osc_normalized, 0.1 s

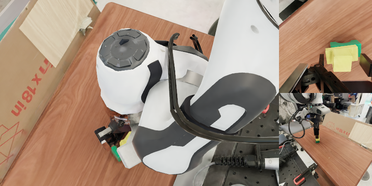R 508 82 65, 0 -1 -100, 54 84 -1, 66. Camera 356 350 863, 20 -41 -89, -90 -44 0

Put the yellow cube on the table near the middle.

[0.000, 0.000, 0.000, 0.000, 0.000, 0.000, -0.41]
